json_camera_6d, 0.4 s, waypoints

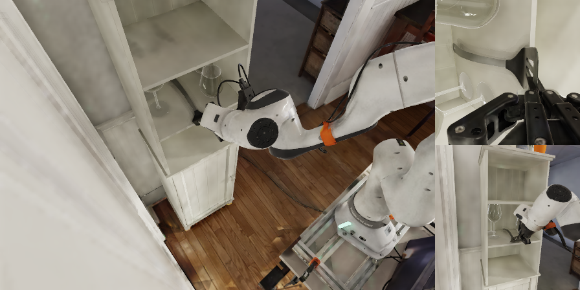R -30 -83 900, -38 -18 91, 35 88 32, 3. Camera 1396, 0 -53 -85
{"arm": {"position": [-0.030, -0.083, 0.900], "rotation": [0.856, -0.436, 0.278, 0.347, 0.883, 0.318], "gripper": 0.003}}

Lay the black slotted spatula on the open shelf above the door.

{"arm": {"position": [0.050, 0.002, 0.796], "rotation": [0.855, -0.439, 0.276, 0.365, 0.887, 0.283], "gripper": 0.000}}
